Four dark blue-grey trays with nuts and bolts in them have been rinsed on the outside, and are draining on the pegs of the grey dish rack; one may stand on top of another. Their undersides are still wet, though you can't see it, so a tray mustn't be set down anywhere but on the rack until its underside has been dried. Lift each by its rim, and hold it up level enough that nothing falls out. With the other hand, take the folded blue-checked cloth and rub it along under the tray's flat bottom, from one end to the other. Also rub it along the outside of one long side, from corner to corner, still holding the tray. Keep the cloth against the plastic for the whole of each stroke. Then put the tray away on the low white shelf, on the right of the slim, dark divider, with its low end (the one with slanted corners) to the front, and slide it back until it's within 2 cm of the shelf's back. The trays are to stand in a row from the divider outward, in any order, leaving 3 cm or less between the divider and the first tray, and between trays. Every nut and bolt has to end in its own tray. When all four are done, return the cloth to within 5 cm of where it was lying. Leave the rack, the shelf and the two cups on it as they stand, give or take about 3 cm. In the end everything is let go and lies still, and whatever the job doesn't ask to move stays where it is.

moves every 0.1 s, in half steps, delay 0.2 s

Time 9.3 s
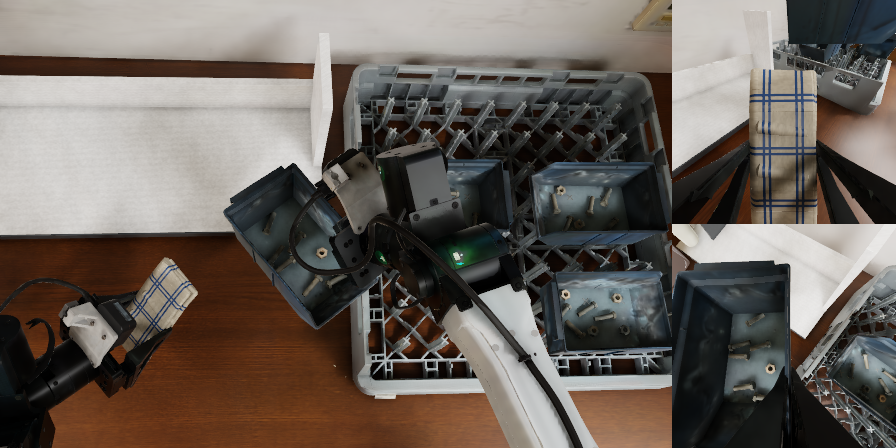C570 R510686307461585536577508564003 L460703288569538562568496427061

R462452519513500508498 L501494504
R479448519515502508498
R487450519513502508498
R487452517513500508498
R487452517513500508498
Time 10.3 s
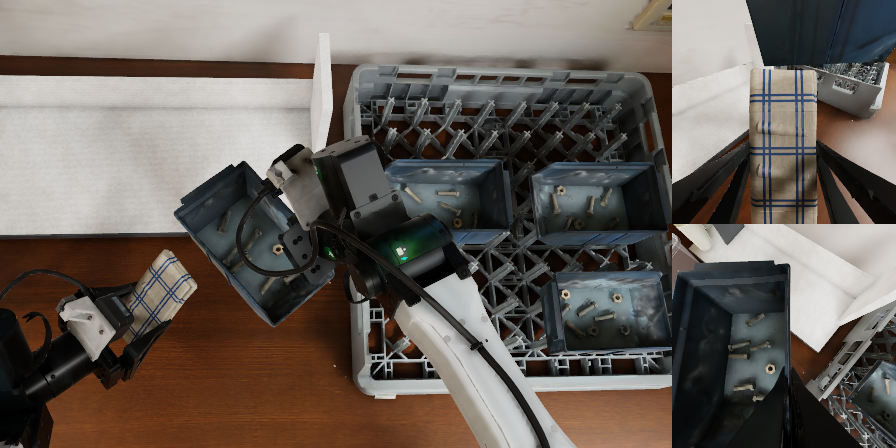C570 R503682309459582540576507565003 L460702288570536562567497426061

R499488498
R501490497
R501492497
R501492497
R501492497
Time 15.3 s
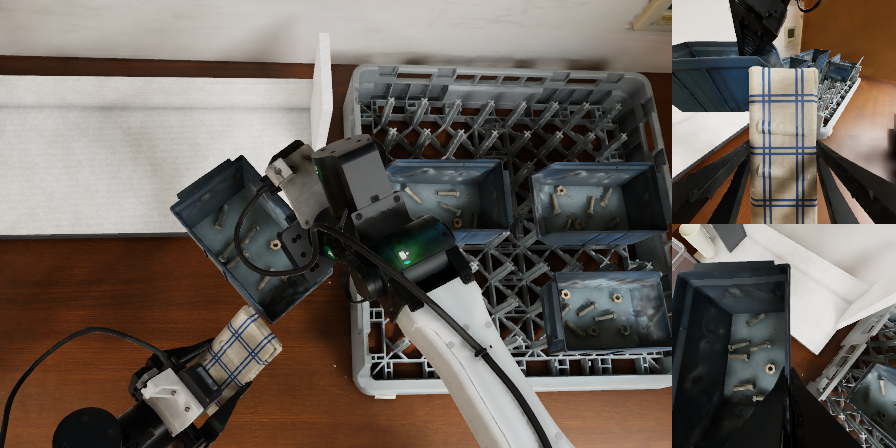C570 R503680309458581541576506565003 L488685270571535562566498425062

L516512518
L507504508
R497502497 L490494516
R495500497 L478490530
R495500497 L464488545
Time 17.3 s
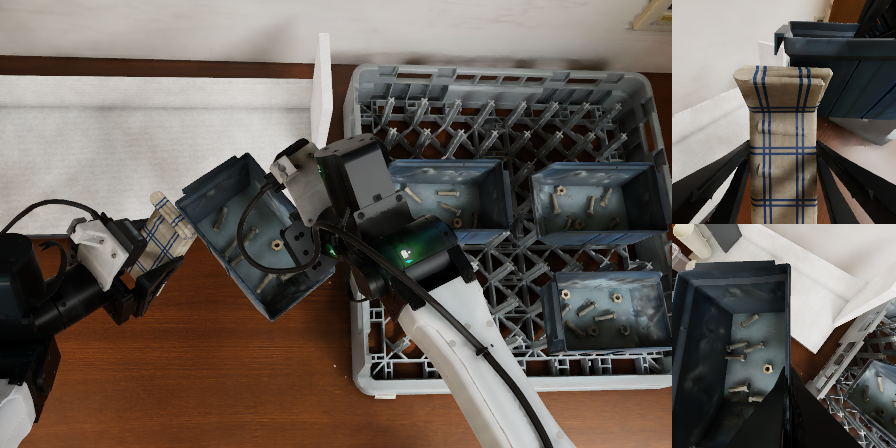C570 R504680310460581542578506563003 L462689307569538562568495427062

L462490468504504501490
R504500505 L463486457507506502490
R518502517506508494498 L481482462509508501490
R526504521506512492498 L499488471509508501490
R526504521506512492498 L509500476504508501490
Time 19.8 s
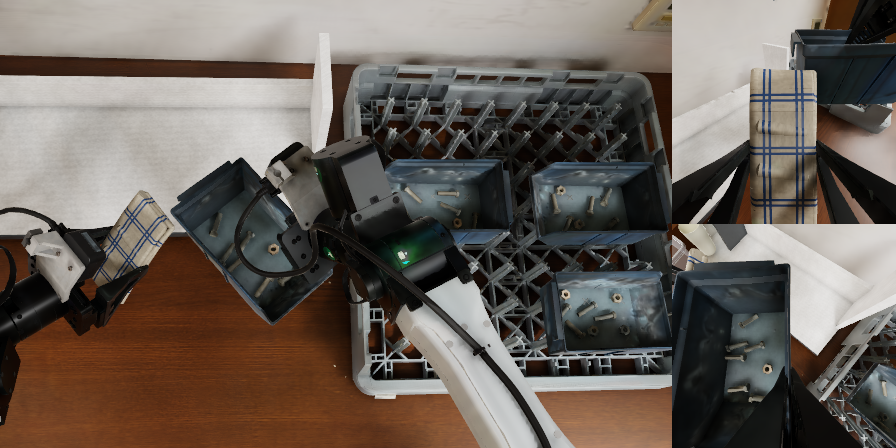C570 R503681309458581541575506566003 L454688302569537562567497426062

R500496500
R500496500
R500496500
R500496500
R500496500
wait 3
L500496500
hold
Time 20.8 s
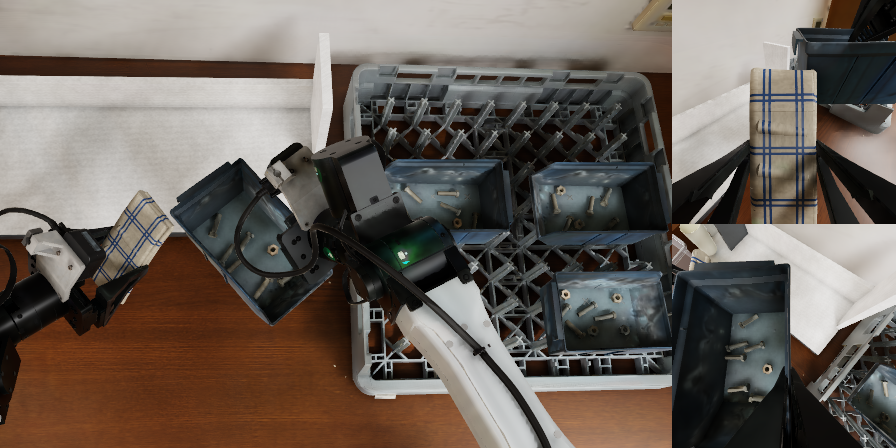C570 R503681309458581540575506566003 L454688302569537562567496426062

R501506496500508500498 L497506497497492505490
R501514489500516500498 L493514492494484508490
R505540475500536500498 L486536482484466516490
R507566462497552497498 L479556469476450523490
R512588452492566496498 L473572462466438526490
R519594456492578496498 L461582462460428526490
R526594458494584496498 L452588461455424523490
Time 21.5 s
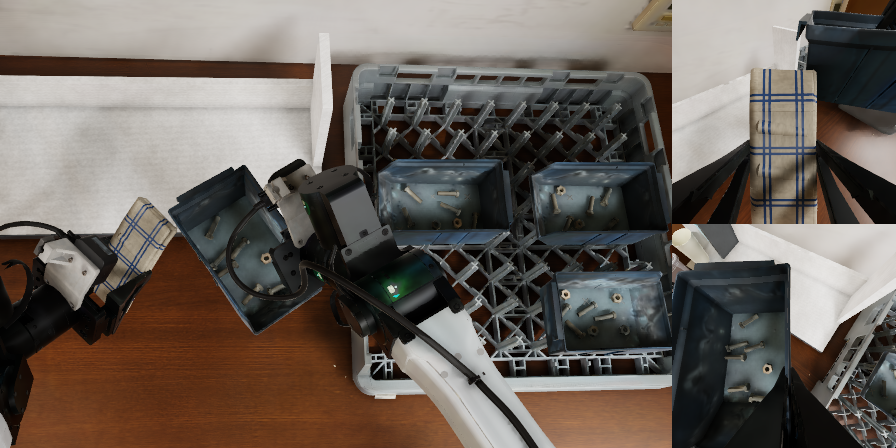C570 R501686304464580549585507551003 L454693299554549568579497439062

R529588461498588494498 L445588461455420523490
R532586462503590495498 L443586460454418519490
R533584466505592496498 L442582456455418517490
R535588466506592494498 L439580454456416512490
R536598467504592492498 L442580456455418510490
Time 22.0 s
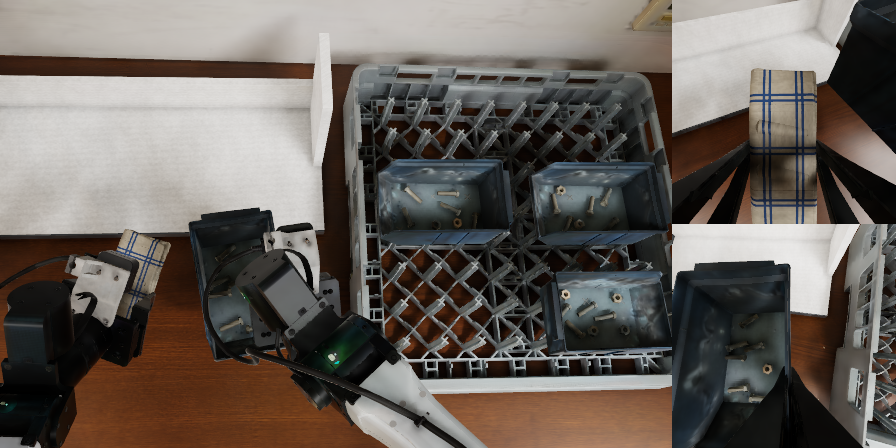C570 R501702292491582556600509503003 L450710291515577561598495481062

R539610464503586489498 L447576465462422506490
R538612467505580490498 L454568475470428503490
R535598478510562491498 L463564483480444502490
R534590487509546489498 L472564486488460502490
R534570493508528487498 L480548492497476503490
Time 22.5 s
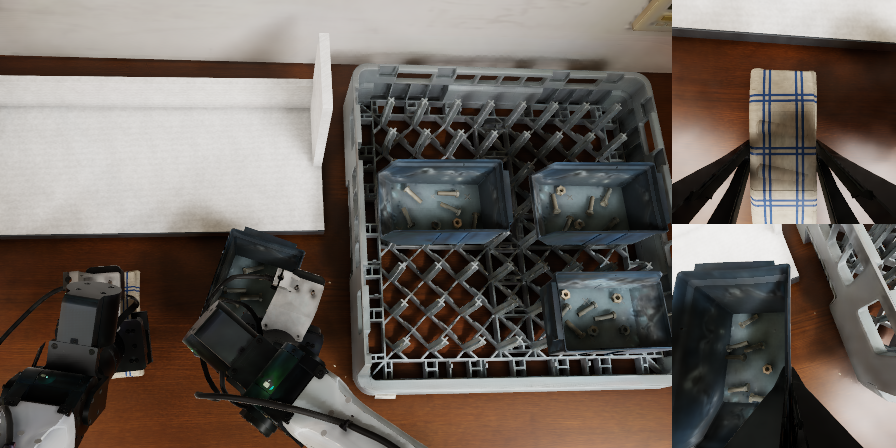C570 R502718285514584552592508462003 L444725285494591540598498520062

R529556499508516487498 L485540486497486505490
R528540497508508485498 L486530477494490506490
R527532498507506483498 L487524473492494507490
R528530497505504482498 L486518475494496506490
R527530498504502480498 L486518475494496506490
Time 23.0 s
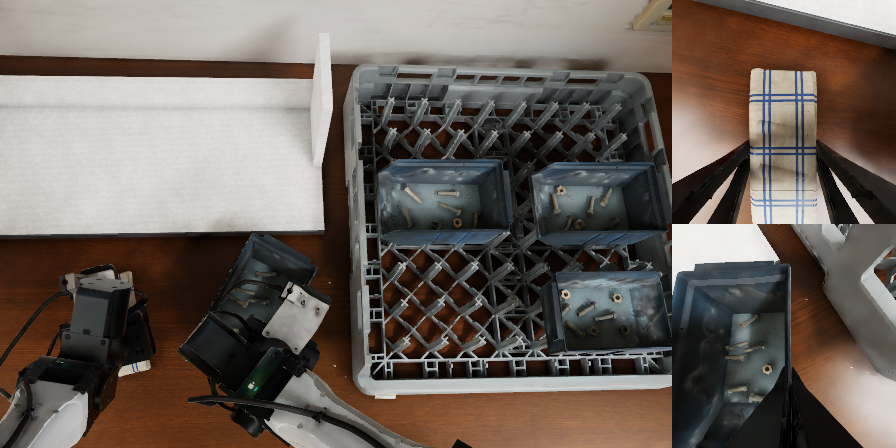C570 R502723285518584552587511452003 L444730287492591541596496529062

R527530498504502480498 L486518475494496506490
R527530498504502480498 L486518475494496506490
R524522496505502484498 L488512481496498506490
R517510501505502490498 L493506490
R509502501504500494498 L496502495
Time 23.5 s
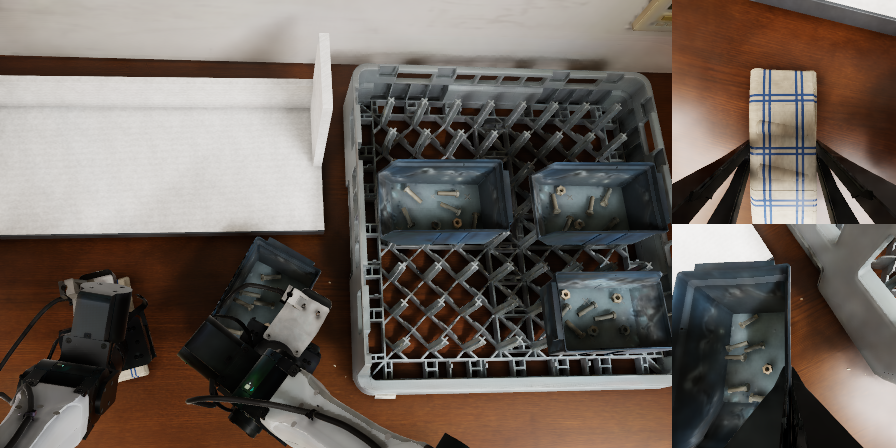C570 R505727284524582553587505452003 L442732284489592538595499530062

R504502501
hold
hold
hold
hold
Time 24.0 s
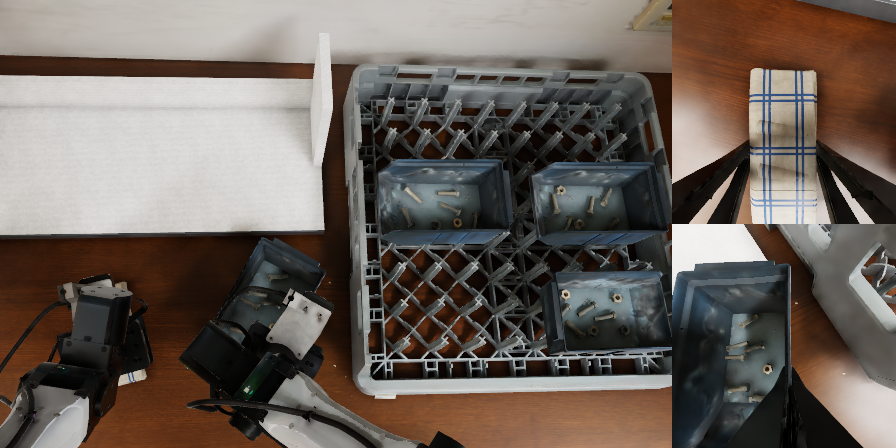C570 R506727284526580554587505452003 L442732284488592538595500530062

R500502500498500501539 L501498502500500500531
R500502500498500501539 L501498502500500500531
R499502498498500501522 L501498502500500500519
hold
hold
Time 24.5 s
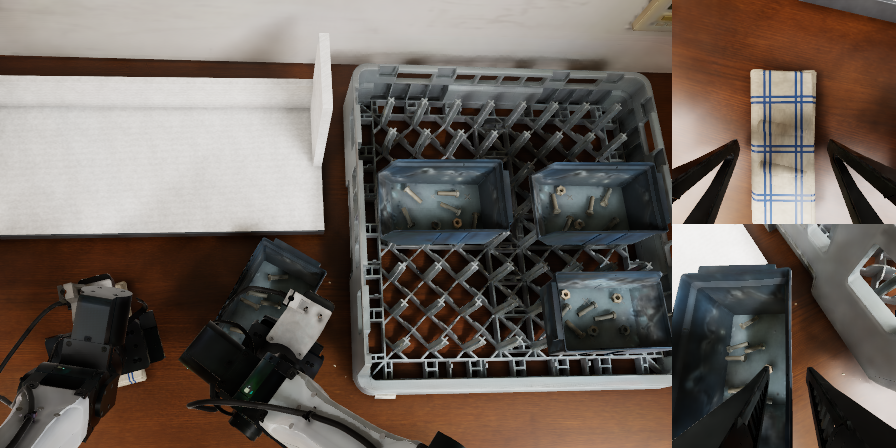C570 R506727285526580554587505452040 L442732284488592538595500530091

hold
R494486487 L501482502
R490468476 L501466502
R480442464 L501440510
R467414462505500509500 L504416524510500499500
R457400472509502516500 L504418526512500498500
R460402479511504520500 L505428523512500498500
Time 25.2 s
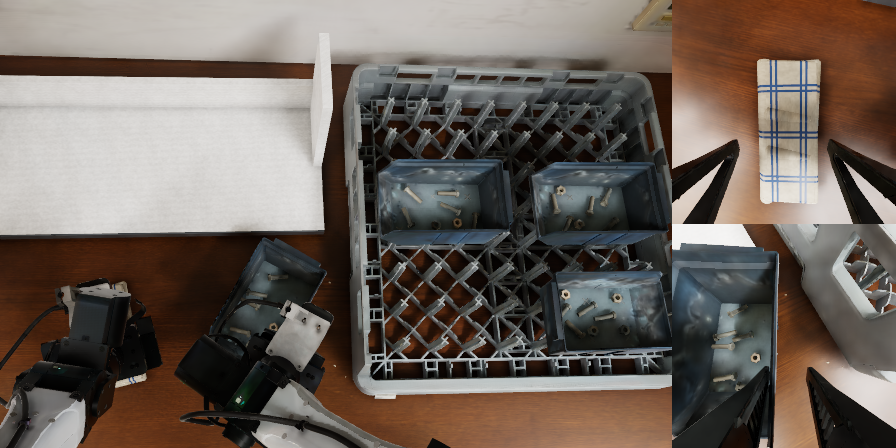C570 R507725277531581550588495453040 L441727281488593533595502530091

R479414500509508516500 L515444514510504497500
R497424516506510511500 L528452508510510497500
R519402540506522511500 L557440501511522496490
R536380560504532511500 L582426495511532496490
R526400555507528515500 L564436503511524496486
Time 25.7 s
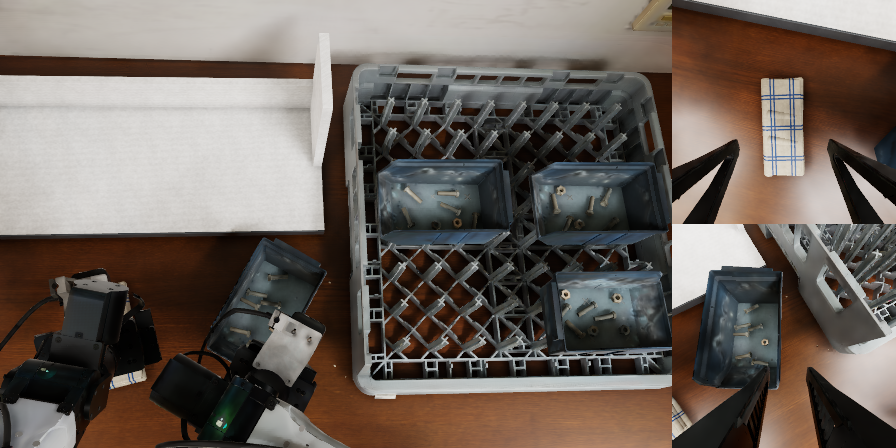C570 R505712274532581549587495451040 L445718281490593536597501525086

R507436535507518517500 L533456512511512494491
R501466510506508511500 L509480510505504496500
R497472505503504510500 L506486506
R496472506503502510500 L506486506
R496472506503502510500 L506486506
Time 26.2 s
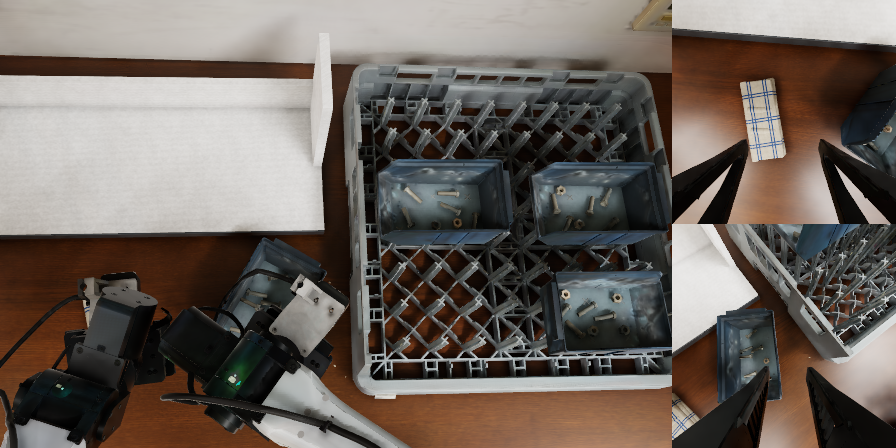C570 R509703281536581546581498441040 L452712280494591540599499515073

R497476505503502510500 L507486508
R501482504502502508500 L506488506
R503488503 L503494503
R501494502
R501500502
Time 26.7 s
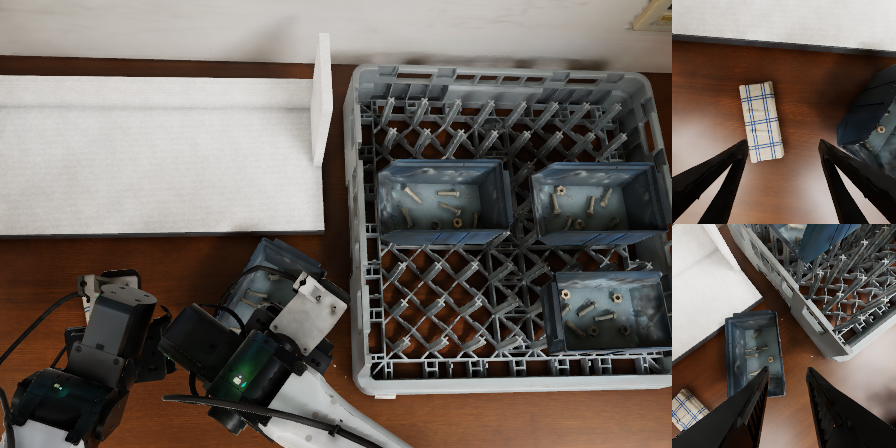C570 R508700281533582547580502440040 L453710281496591542599498514073

hold
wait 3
R511492507500506500500
R520482517498514501500
R542456539497532505500
R556440558498546507500
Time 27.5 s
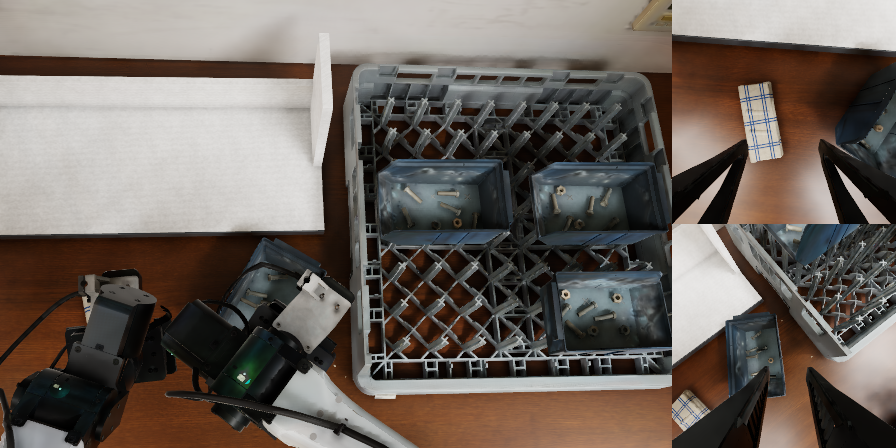C570 R511696283535582545577502436040 L453710281496591542599498514073

R572444573497558509500
R576462579497562509500
R585486580495566512500 L518496496501506502500
R591500580498568513500 L535492493503512501500
R597518578500568515500 L577482484506526504488
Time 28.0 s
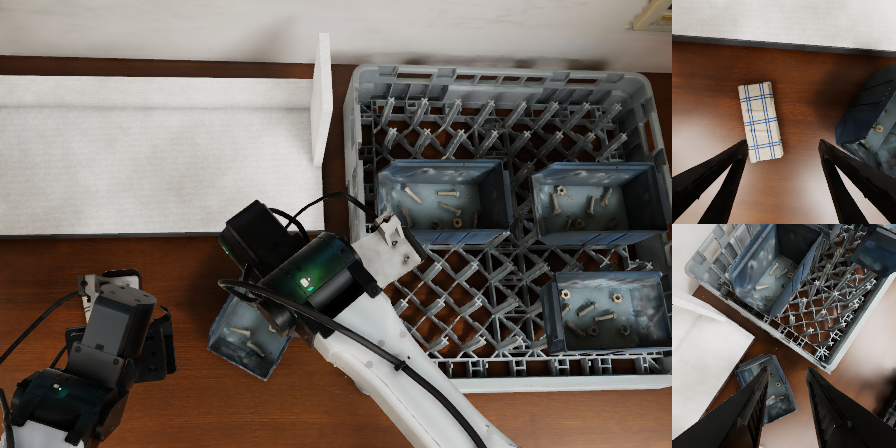C570 R527682297543585530548506413040 L454710281496591541599498513073

R596532576502566514500 L606476478508538506488
R575540558501552510500 L628474473515546508486
R553542542498540507500 L632478472517546507491
R520536523495522504500 L629486471521548506488
R502532512494510502500 L631490475523550505492
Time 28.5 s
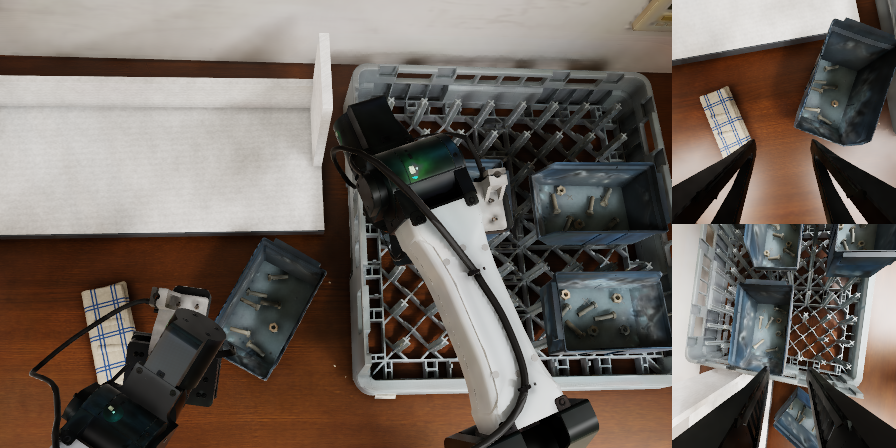C570 R548682311545588516507514401040 L477706275508589546598500481053

R493530504494502500500 L598502479520540508492
R495528504494500500500 L571510486514532510500
R496528501493500498500 L532510496509516508500
R496528501491500499500 L513510502506508506500
R496528501493500498500 L504508505504502505500
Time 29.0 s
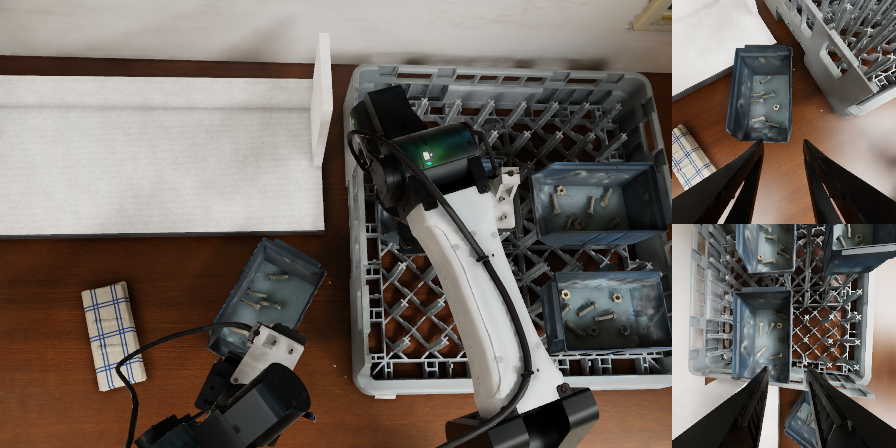C570 R549682312544589514503514401040 L498703270523583551589503455041

R498524501493500498500 L501510504502500506500
R499514498 L501510502
R497506499 L501510502
R499504498 L501508502
L501504502
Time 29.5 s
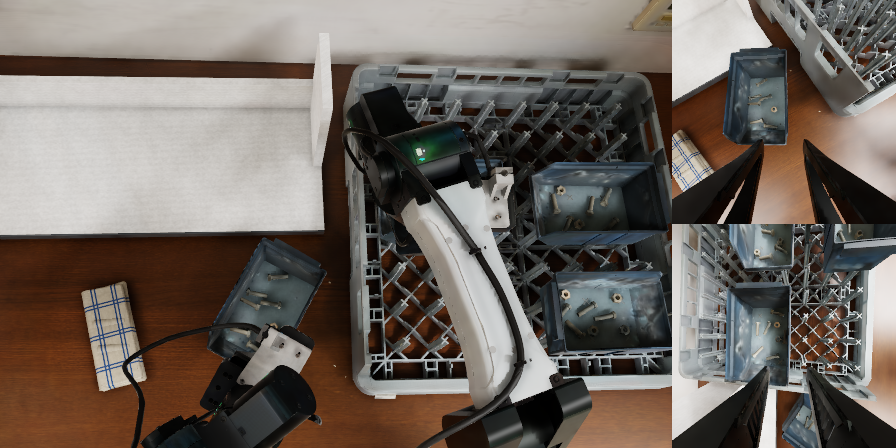C570 R548685313545589512503512401040 L498704270522583552589505454041

hold
hold
hold
L508514512
L516526522
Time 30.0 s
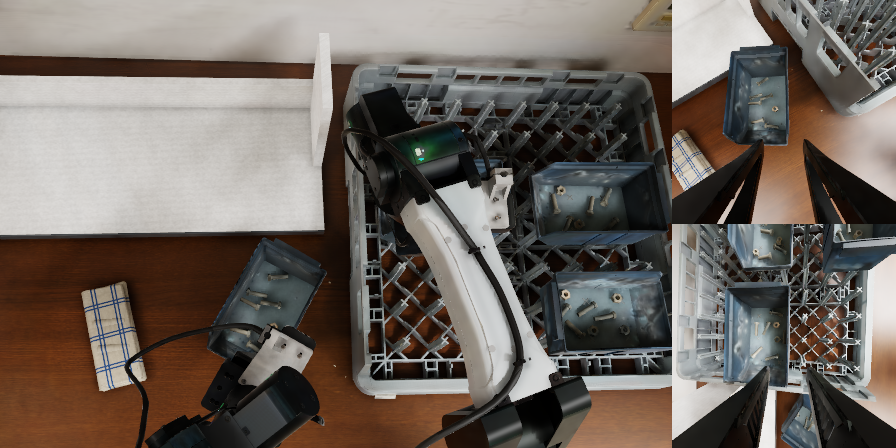C570 R549686312545589511503511401040 L498704271521583552589506454041

L523552539
L525568551
L520576555496498501500
L514578550
L510560537
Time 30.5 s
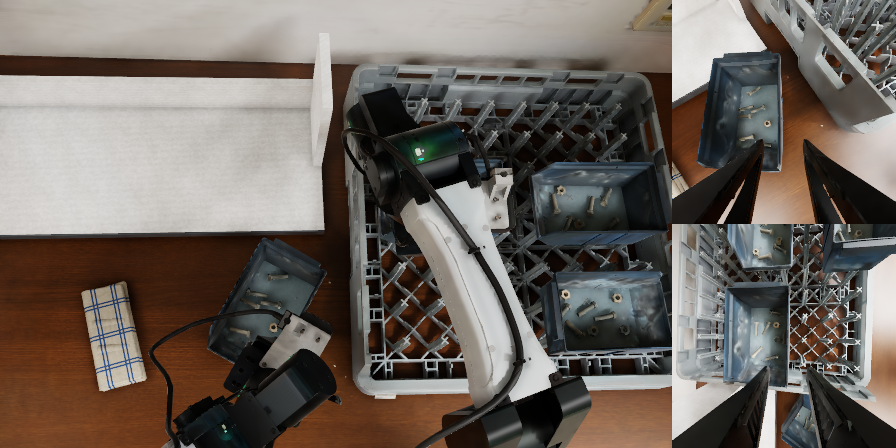C570 R549686312545589511503511401040 L505714279521581554589507455041

L504546526
L500522513
L498510507
L499504503
L499504503
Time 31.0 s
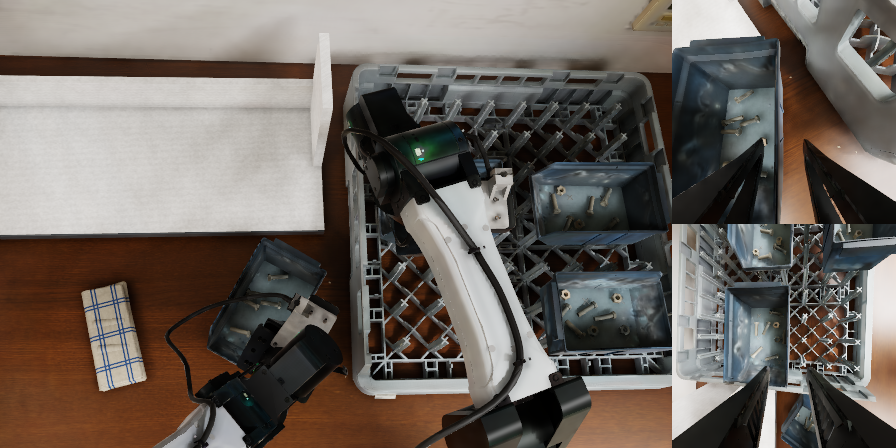C570 R549686312545589511503511401040 L507723284520582553589507455041

L497504503
L496504501
L496504501497500499460
L498504501497500499460
L499504498500500500485
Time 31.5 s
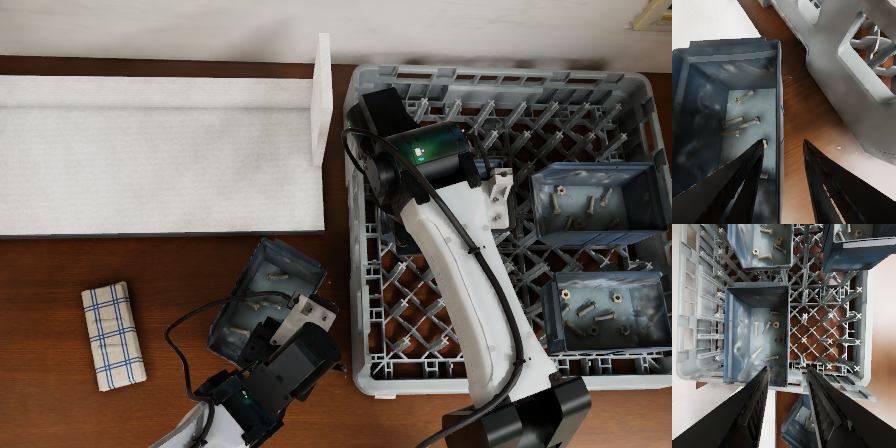C570 R549686312545589511503511401040 L507723285521582553589506455009

L499502498
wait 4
L497494499
L497486499
L497462497501500497498
L495440497503502495498
L477418501505500484498
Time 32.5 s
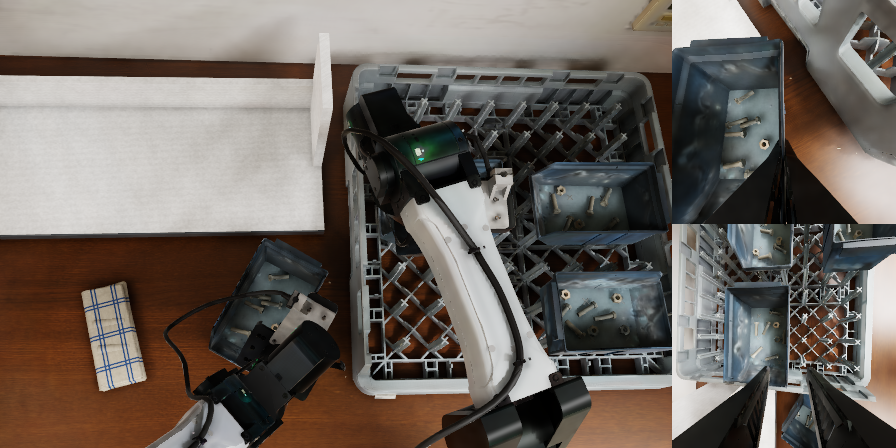C570 R549686312545589511503511401040 L506723284521583552589506455002

L466398513512498473498
L430400525513492475498
L403420525509488482498
L381444530502486493498
L374454532498484501498
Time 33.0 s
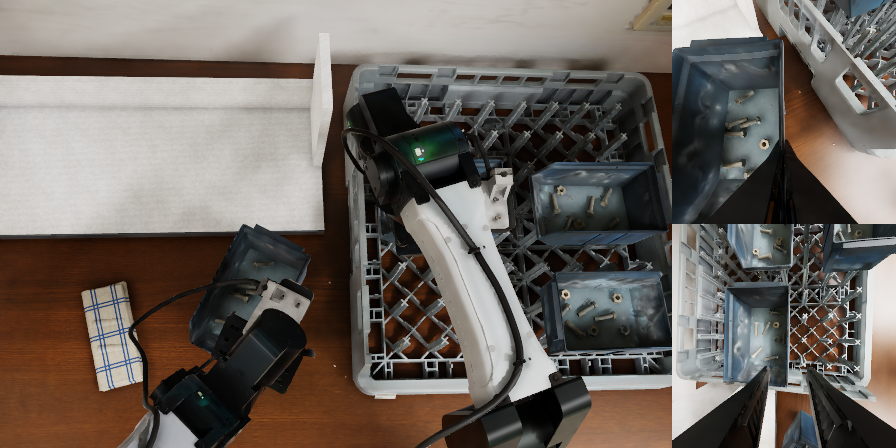C570 R549686312545589511503511401040 L496708288527578556592497460002

L373458537497484505498
L377454542499484504498
L381446553505484503498
L380440559509486501498
L377454556509486503498
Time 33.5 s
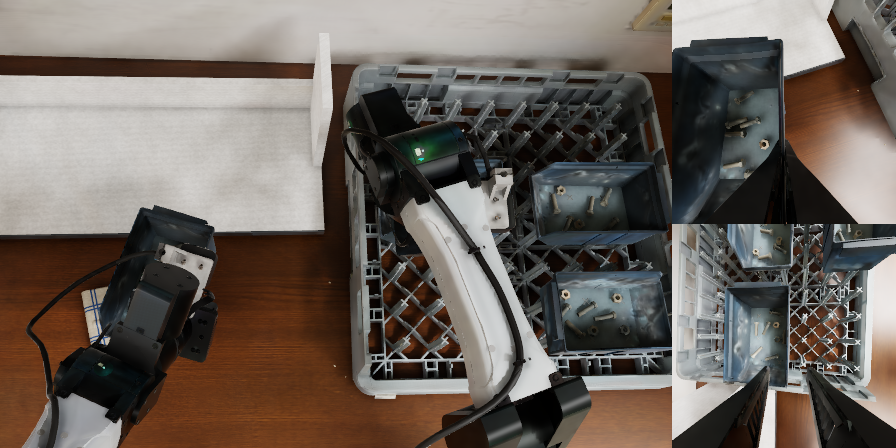C570 R549686312545589511503511401040 L467706295514584553597498478002

L376472552506486506498
L377496548504486507498
L374508547502484508498
L377514548504484507498
L380514551506484506498
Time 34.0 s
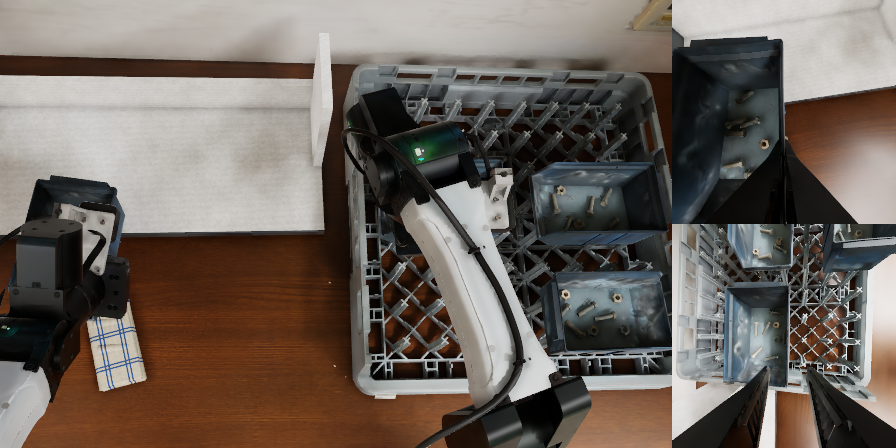C570 R549686312545589511503511401040 L438706305501584554600502495002

L401520553508488506498
L420526551506492504498
L454522540505498503498
L475512533507500502498
L492492526509502501498
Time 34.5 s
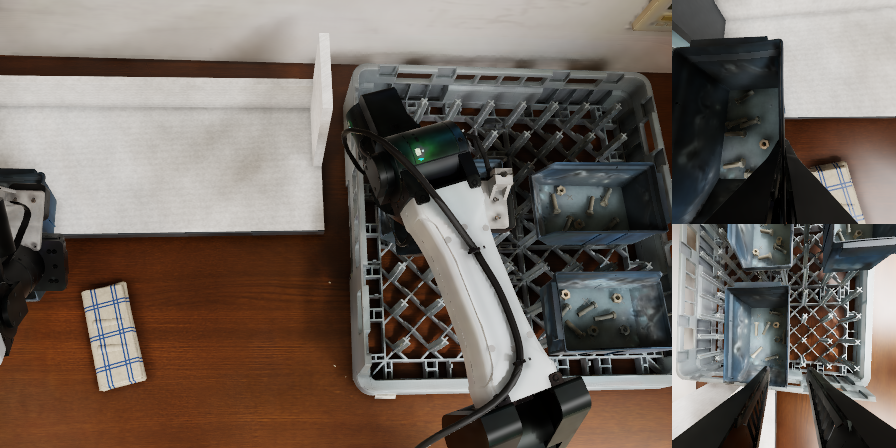C570 R549686312545589511503511401040 L418716313493585553600505507002

L496482520507502502498
L497476516507502502498
L495476516507502502498
L496478514507502502498
L496478514507502502498
L497480511506502500498
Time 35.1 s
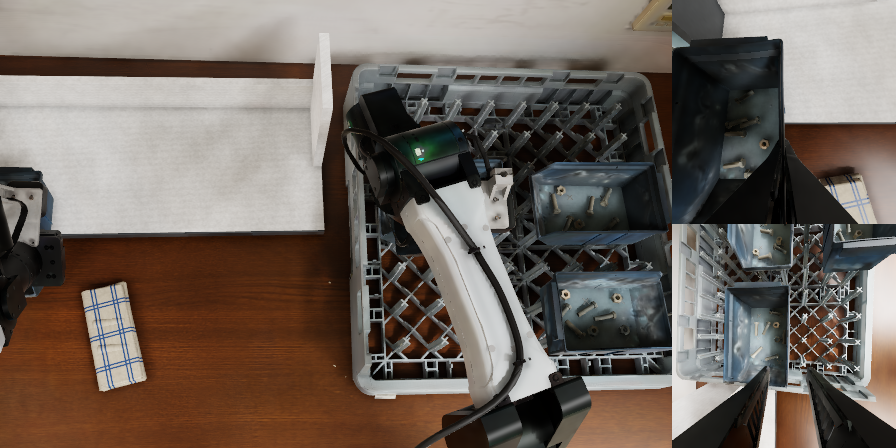C570 R549686312545589511503511401040 L417717314493584554600505506002

L497484509
L497488505
L499492503
L500494500
L500494500
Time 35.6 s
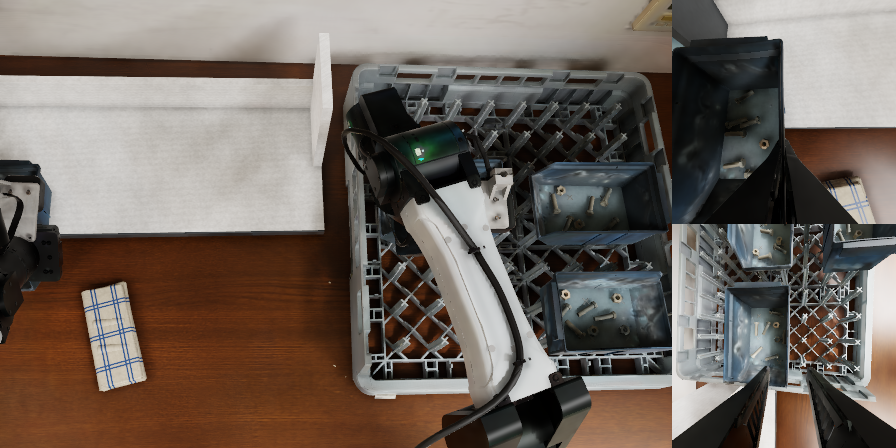C570 R549686312545589511503511401040 L417716316493583555600505505002

L500494500
L500494500
L500494500
L500494500
L500494500
L500494500
L500494500
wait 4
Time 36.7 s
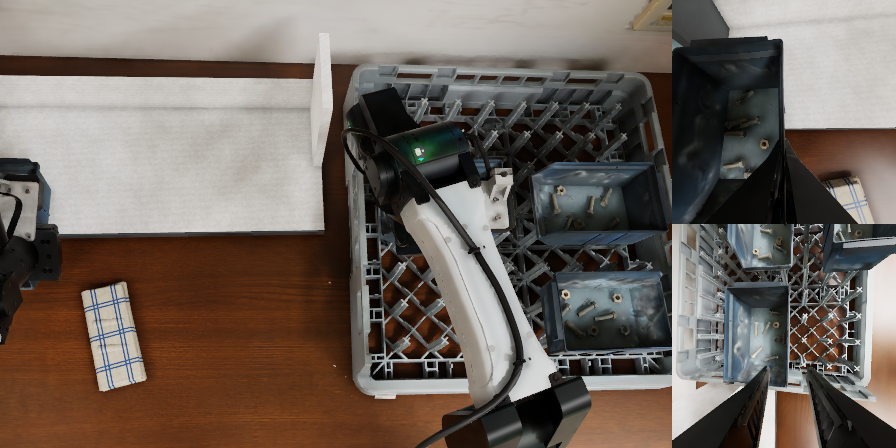C570 R549686312545589511503511401040 L417715316493582556600505505002

L499504517
L496506535
L494514573
L496536598494500500498
L496554600489498497498
L501556594487498498498
L504548583489498499498
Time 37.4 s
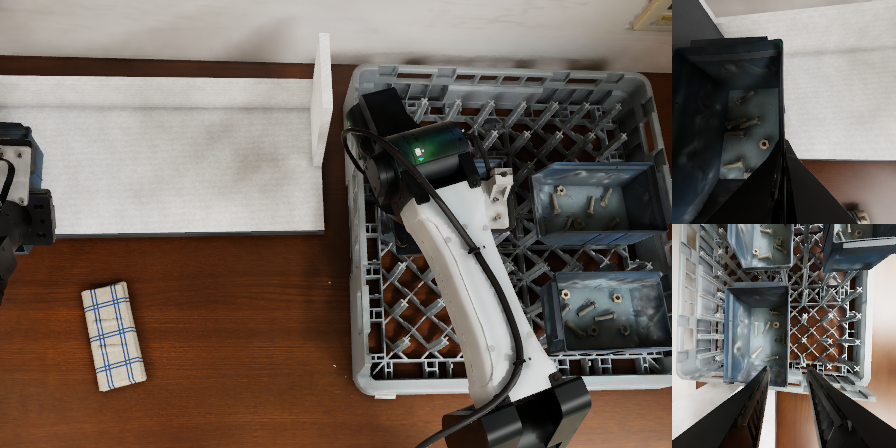C570 R549686312545589511503511401040 L413713334493581559600505505002

L501542575494498500498
L502540552492498501498
L503544535489498499498
L507544515489498499498
L510542505491498499498
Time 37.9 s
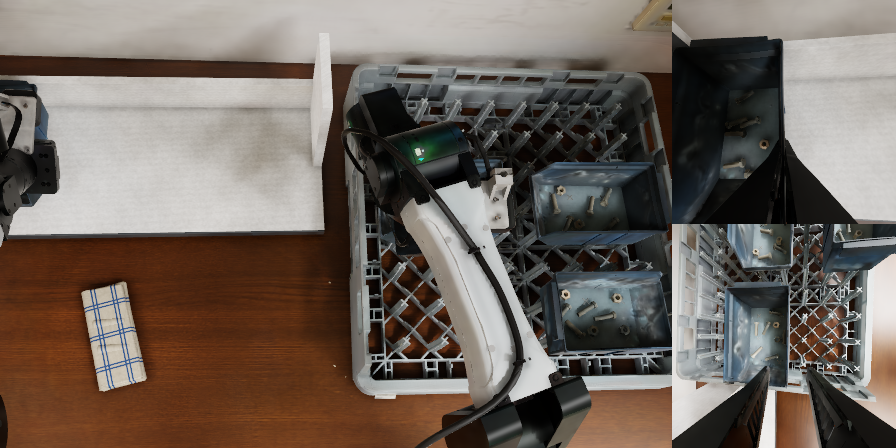C570 R549686312545589511503511401040 L412714347493580559600505505002

L512542498491498499498
L512542498489500499498
L510542499490500501498
L510542499492500501498
L509538495492500501498
L505524496494498500498
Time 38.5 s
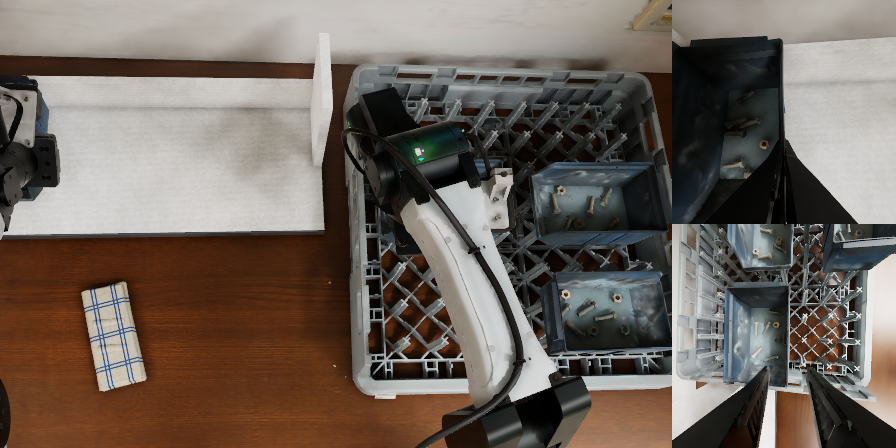C570 R549686312545589511503511401040 L413716348493581558600505505002

L501510497
L499504498
L499504498
L499504498
L499504498
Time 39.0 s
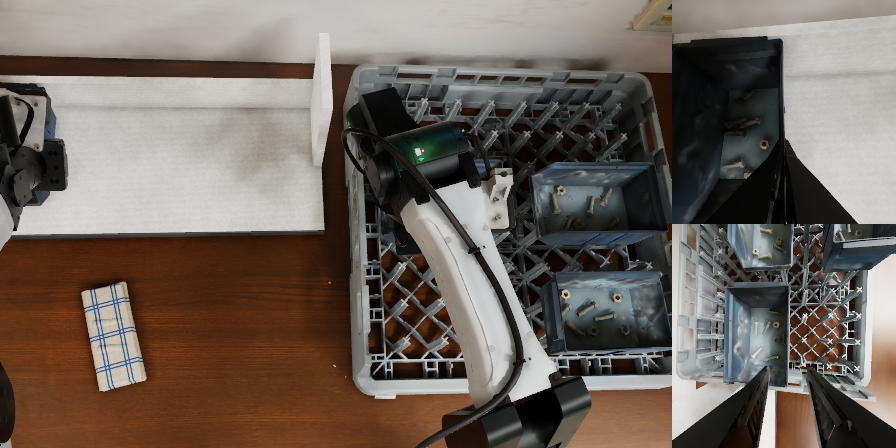C570 R549686312545589511503511401040 L413719348492583556600505506002

L499504498
L499504498
L499504498
L499504498
L499504498
L499504498
L499504498500500500540
L499504498500500500540
L499504498500500500522
L502504499
L502504499
L502504499
R505514503496500499500 L502484487
R511530503494500500500 L503466476
R520558504489500499500 L504438459
R533578504485500500500 L502402449
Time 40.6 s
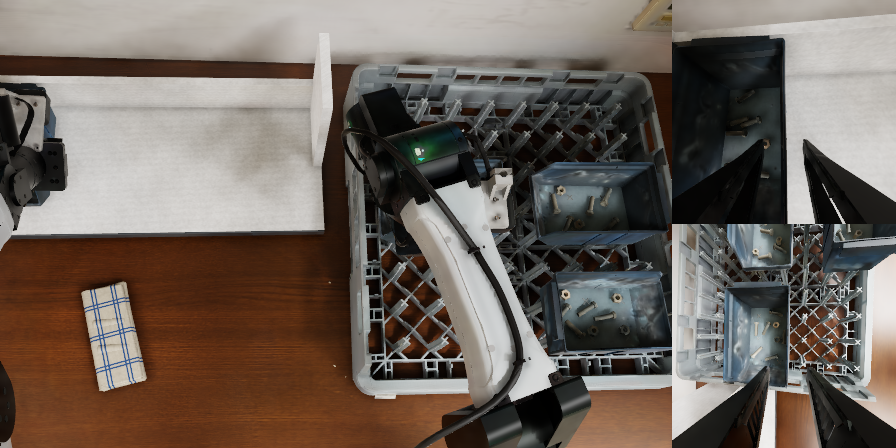C570 R549687313545589511503511401040 L413720347492583555600505506041

R539580504487500500500 L501380458509502501500
R537576503490500501500 L501380464511502501500
R527558500492498502500 L507426458506500500500
R520542498492496502500 L513466450502498499500
R511522496494496502500 L532494418497492497512
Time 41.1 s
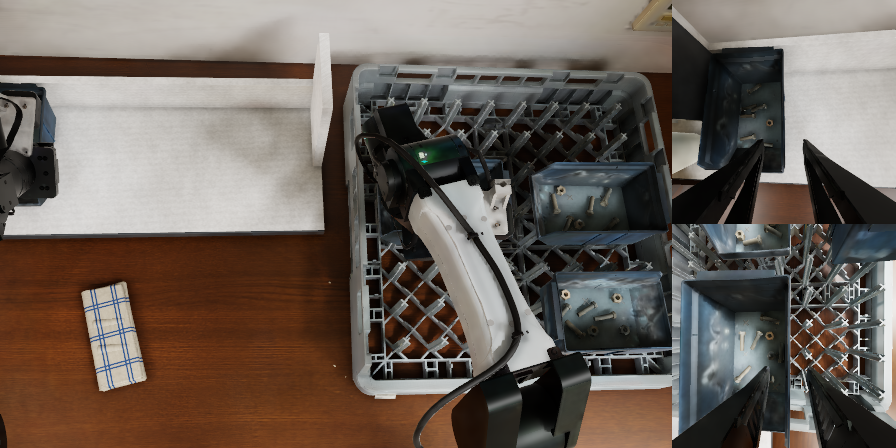C570 R556703314546589505501505400040 L415706338492584554600505506041

R506508498 L547500397497488497512
L561494382497484497515
L564490380499484496509
L562496379498480494513
L557504377496478495509
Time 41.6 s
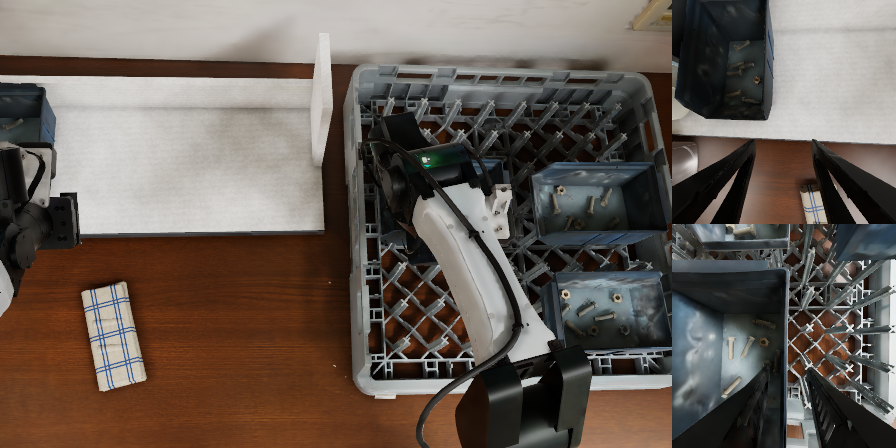C570 R556705314546589504502504400040 L425711318492588547599503511061

L559508376496478495513
L558510374496476495510
L554512375496476495513
L553514376496476493509
R500500500501500502460 L538512402498478494508
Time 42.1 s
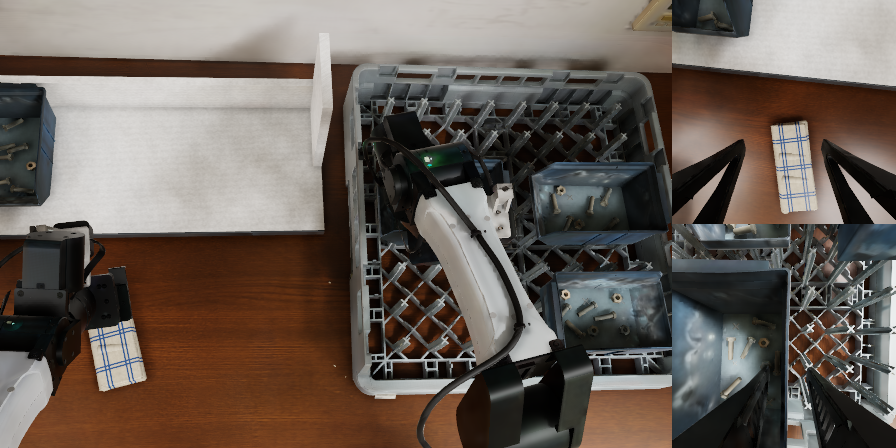C570 R557705314545589504503503400040 L440716289491591540598501521086

R500498500503502501460 L526508424499480496500
R500498500502502499484 L509502457501484497500
R499500496 L500498475502488499500
L494496487503492501500
L494496487
